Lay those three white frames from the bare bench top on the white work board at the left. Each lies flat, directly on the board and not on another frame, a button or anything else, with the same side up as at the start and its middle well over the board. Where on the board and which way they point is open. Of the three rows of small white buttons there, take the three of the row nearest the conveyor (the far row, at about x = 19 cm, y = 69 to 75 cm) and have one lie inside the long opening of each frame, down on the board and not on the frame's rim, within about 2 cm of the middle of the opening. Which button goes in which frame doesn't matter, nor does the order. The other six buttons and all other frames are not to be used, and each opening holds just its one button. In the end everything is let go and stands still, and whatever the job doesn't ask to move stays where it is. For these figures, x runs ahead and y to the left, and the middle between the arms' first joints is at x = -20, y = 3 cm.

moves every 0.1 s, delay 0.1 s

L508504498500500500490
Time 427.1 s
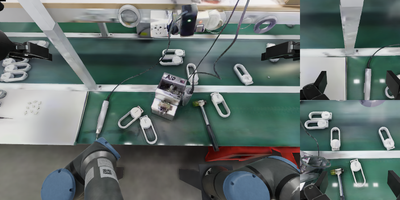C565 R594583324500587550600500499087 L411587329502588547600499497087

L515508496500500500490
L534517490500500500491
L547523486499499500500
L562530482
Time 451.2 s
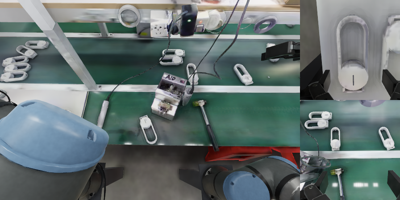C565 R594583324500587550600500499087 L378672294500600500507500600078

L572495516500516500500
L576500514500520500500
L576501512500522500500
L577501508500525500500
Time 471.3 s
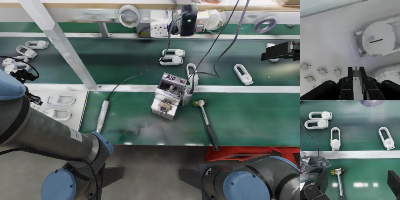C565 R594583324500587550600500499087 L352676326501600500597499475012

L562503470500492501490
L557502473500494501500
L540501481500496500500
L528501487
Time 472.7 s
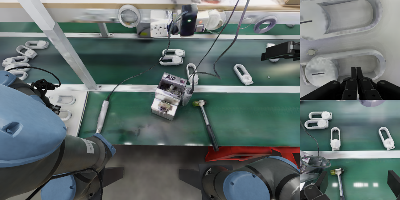C565 R594583324500587550600500499087 L375677315500600500599500484003

L476502514500494500528
L467502519500490500514
L460503523500488500500
L460502523500488500500
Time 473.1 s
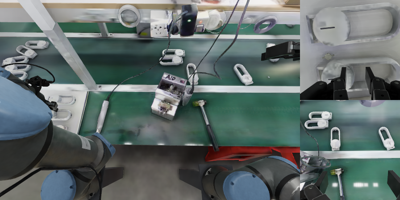C565 R594583324500587550600500499087 L366678320500600500600500492031

L469503517500492500500
L478502512500495500500
L491502505
L495500502
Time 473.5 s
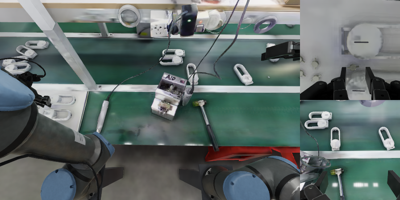C565 R594583324500587550600500499087 L356678326500600500600500501031

L500501500
L500500500
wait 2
L500504500
L500509499
L501513499
L501514499
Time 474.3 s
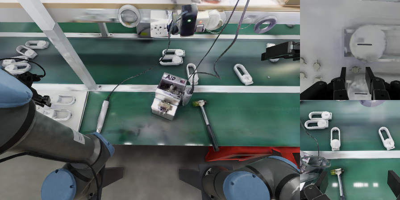C565 R594583324500587550600500499087 L355681326500600500600500502031

L501514500
L500514500
L501512500
L501509499
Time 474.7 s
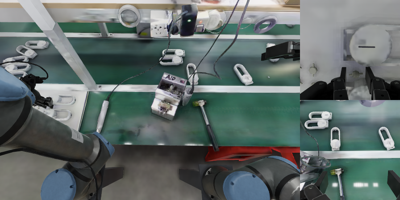C565 R594583324500587550600500499087 L355685326500600500600500502031

L501507499
L500505499
L498504500
L497502500
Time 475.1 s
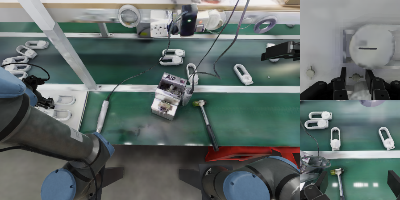C565 R594583324500587550600500499087 L355687326500600500600500502031

L495501499
L493500497
L491500496
L491500496
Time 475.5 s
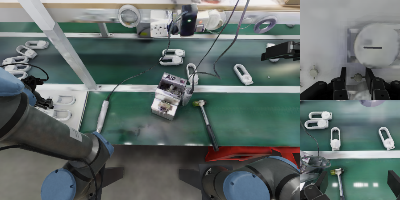C565 R594583324500587550600500499087 L353687325500600500600500502031

L490500497
L491501497
L490501498
L491501498
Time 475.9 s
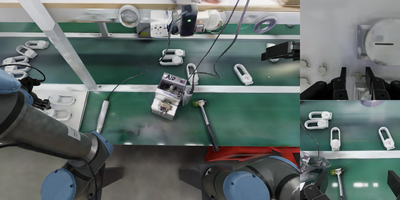C565 R594583324500587550600500499087 L350687324500600500600500502031

L491500498
L492500498
L494500499
L497501499
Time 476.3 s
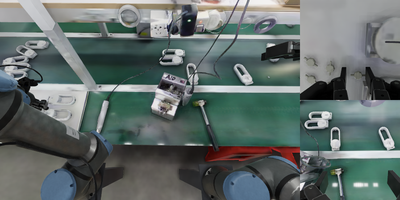C565 R594583324500587550600500499087 L347687324500600500600500502031

hold
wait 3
L501500500500497500500
L502500500500493500500
L502500500500482500500
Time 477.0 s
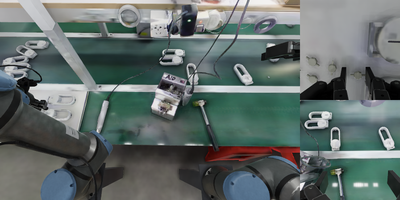C565 R594583324500587550600500499087 L347687324500600500600500505031

L502500500500475500500
L501500500500464500500
L501500499500458500500
L500499499500451500500
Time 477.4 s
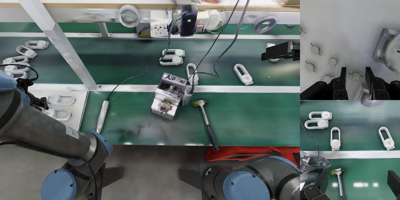C565 R594583324500587550600500499087 L347688324501600500590500544031

L500499499500449500500
L499499499500451501500
L499499499500455501500
L499499499500466501500
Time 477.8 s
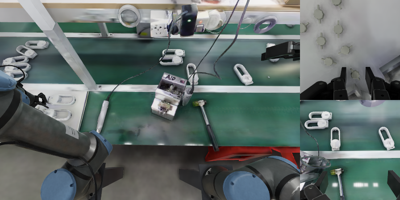C565 R594583324500587550600500499087 L347688323501600500554500584031

L500500500500500500500
L500500500500500500500
L503499503500515500500
L502499504500505500500
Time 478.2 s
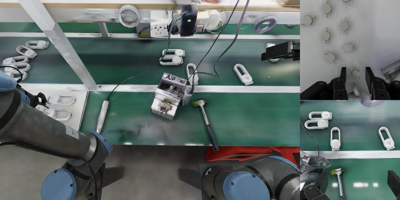C565 R594583324500587550600500499087 L348688323501600500553500585031

L502498504
L500499501
hold
hold
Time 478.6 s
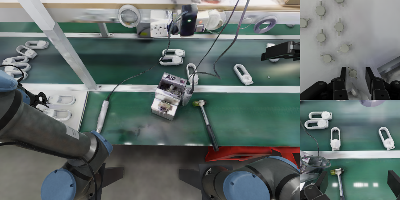C565 R594583324500587550600500499087 L348687324501600499553500585031

hold
L500498500500498501500
L500497500501495501500
L498496499501484501500
L497496498501475501500
L496497497500471500500
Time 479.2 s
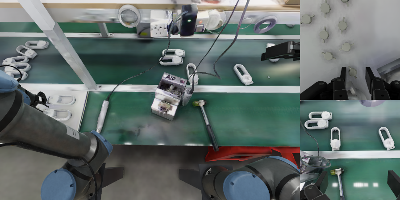C565 R594583324500587550600500499087 L348687324500600500538500592031

L496497497500474500500
L497498498500484500500
L498498500500493501500
L499498500
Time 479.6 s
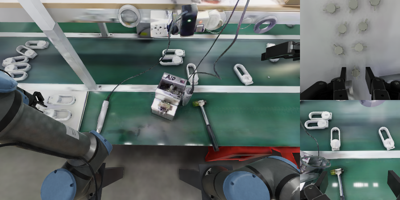C565 R594583324500587550600500499087 L347686323500600500516500599031

hold
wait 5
L500502500
L500503500
L500505500
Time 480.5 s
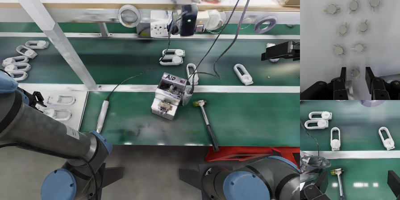C565 R594583324500587550600500499087 L347686323499600500516500599031

L500505500
L500504500500500499473
L500502500500500499473
L500501500500500499474
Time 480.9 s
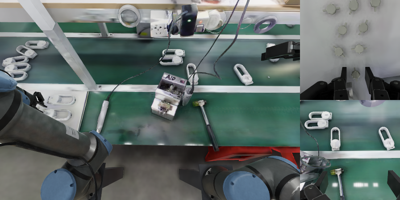C565 R594583324500587550600500499087 L347687323499600500516500599021

L500501500500500500492
L500501500500500500492
L500501500500500500492
hold
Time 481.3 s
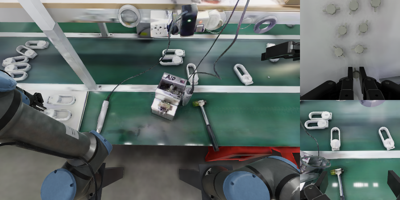C565 R594583324500587550600500499087 L347687323499600500516500599012

hold
L501493500
L501485500
L503473499500504500490
L505467499500508500490
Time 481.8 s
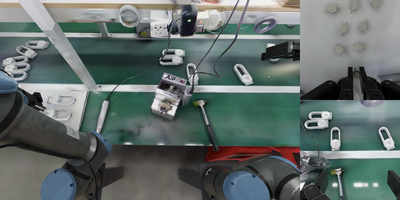C565 R594583324500587550600500499087 L347683323500600500517500599012

L517473495500523500490
L527483493500536501490
L534494490500546501490
L532498491500546500490
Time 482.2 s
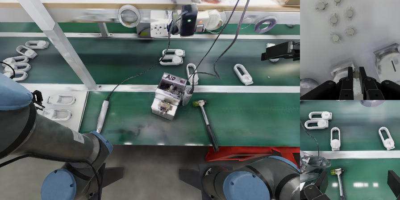C565 R594583324500587550600500499087 L356676320500600500553500585012

L531501491500546500490
L531501491501546500490
L534501490501547500490
L535501489500546500490
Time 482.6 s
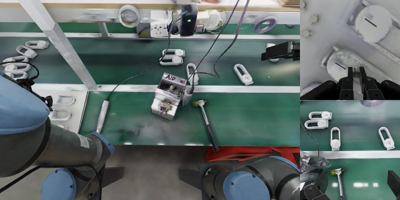C565 R594583324500587550600500499087 L367677317500600500591500541012

L531502491500533500490
L525502492500520500490
L513501496500507500490
L506499499500503500490
